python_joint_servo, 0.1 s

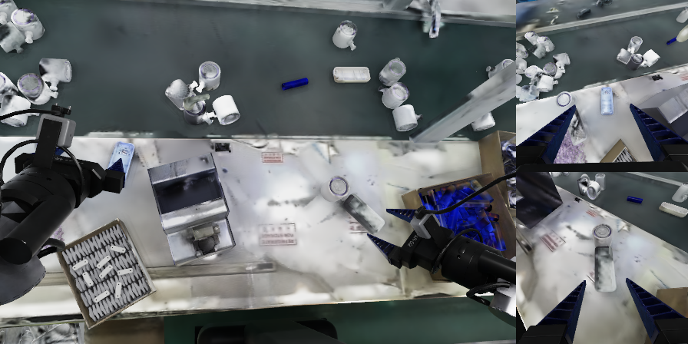R joints 7 -64 44 -114 -23 9 -79, 252 -191 53, 53 54 -66, 71 -71 0, 76. L joints 6 91 -30 -109 20 11 28, 379 411 152, 68 -15 -72, -21 -98 0, 103. Camera 144 212 824, 28 -16 -95, -5 -99 15
right.servo_j([0.122, -1.125, 0.760, -1.982, -0.394, 0.150, -1.386])
right.gripper.move(0.076)
left.servo_j([0.099, 1.589, -0.519, -1.906, 0.356, 0.184, 0.497])
left.gripper.move(0.103)

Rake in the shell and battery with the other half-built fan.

right.servo_j([0.119, -1.096, 0.763, -1.961, -0.386, 0.162, -1.390])
